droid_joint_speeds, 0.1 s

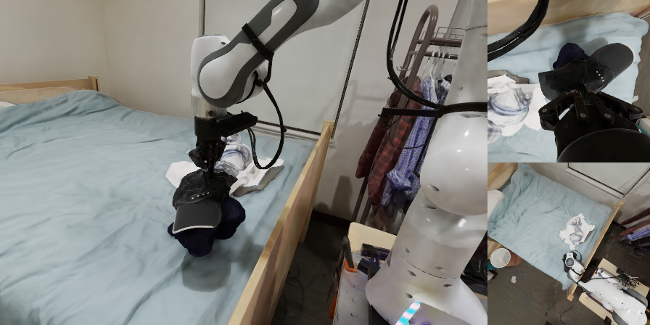R joints -24 7 17 -131 -5 137 7, 519 -63 332, -1 -2 -100, 15 99 -2, 11. Camera 201 491 661, 33 -85 -41, -91 -40 9

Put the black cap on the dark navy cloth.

[0.00, 0.19, -0.06, -0.10, -0.08, 0.30, -0.03, 1.00]
